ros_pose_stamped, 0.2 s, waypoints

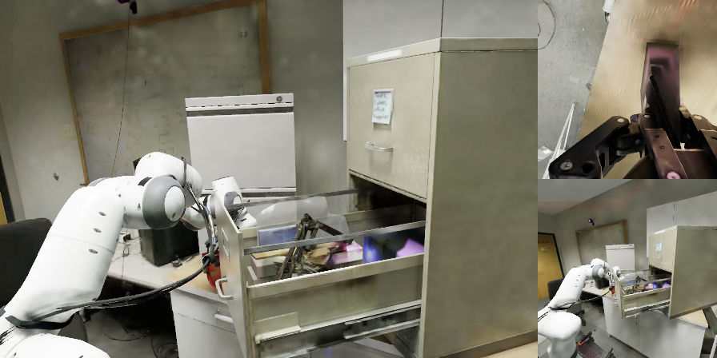R 733 125 85, 11 -23 -97, 94 35 2, 23. Camera -173 -556 680, 81 54 -23, 54 -84 -5
pose: {position: {x: 0.7335, y: 0.1248, z: 0.0846}, orientation: {x: 0.565, y: 0.815, z: -0.064, w: 0.110}}
gripper: {position: 0.0227}

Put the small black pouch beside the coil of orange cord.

pose: {position: {x: 0.7362, y: 0.1281, z: 0.0833}, orientation: {x: 0.572, y: 0.808, z: -0.064, w: 0.126}}
gripper: {position: 0.0055}
